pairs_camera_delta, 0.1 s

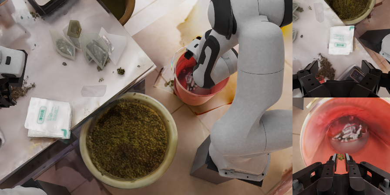R 245 -109 1467, 0 34 94, 68 -69 25, 17. L -382 -28 944, 2 33 94, -4 94 -33, 85. Camera 1648, 0 -32 -95

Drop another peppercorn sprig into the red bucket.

R: position x=+2 y=-2 z=+8 rotation rx=+1.1 ry=-0.5 rz=-1.0 | L: position x=+0 y=+0 z=+0
